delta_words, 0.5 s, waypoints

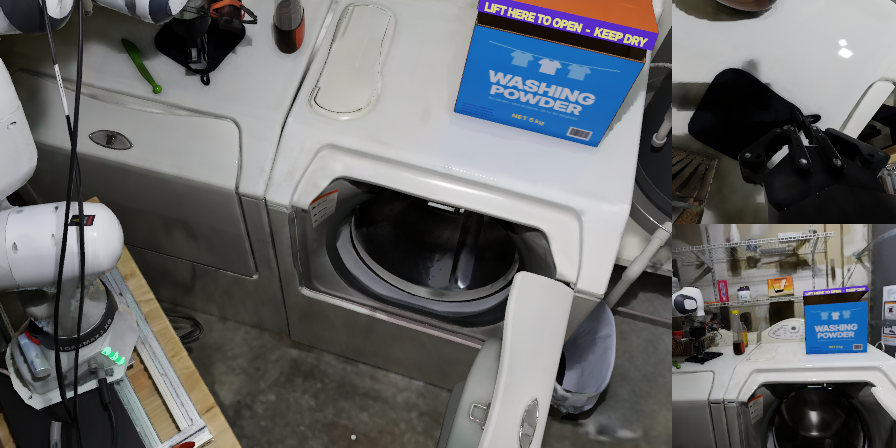R -276 1097 989, 0 100 1, 6 1 -100, 13. Camera 1113, 0 87 49, 100 0 0

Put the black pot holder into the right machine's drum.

R right 17 up 180 near 27 tipnear 1 cw 4 close 13
